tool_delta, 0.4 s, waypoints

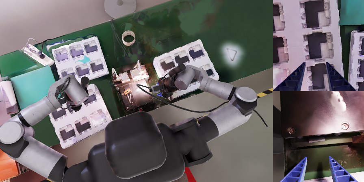R 125 1101 169, -46 88 -14, -27 1 96, 45. L -351 1003 87, -36 92 -14, -36 0 93, 44. Camera 1176, 0 99 15, 100 0 0

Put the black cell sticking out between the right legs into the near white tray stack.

R527497533505486488499 L500500501500500500499
